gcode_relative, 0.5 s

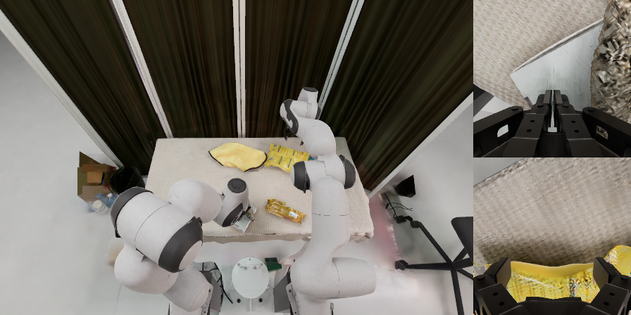R 738 -270 84, -19 9 -98, -44 -90 0, 80. L 289 48 71, 0 0 -100, 53 -85 -1, 3. Camera -115 26 1169, 56 2 -82, 1 -100 -2

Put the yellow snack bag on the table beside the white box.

T1 G91 G1 X0.0 Y0.0 Z0.0 A0.0 B0.0 C0.0 S79.5
T2 G91 G1 X5.8 Y-5.1 Z48.2 A-0.1 B-0.2 C-1.0 S24.2
